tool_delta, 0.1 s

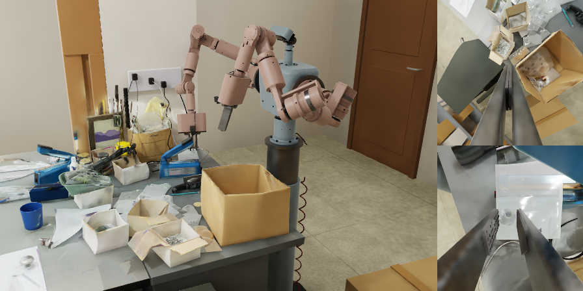R -133 774 2075, 6 94 -33, -99 1 -15, 24. L 14 435 1380, -29 95 -7, 37 18 91, 0. Camera 899, 0 34 94, 100 0 0

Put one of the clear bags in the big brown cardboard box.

R489529516496501510476 L500500500500500500500
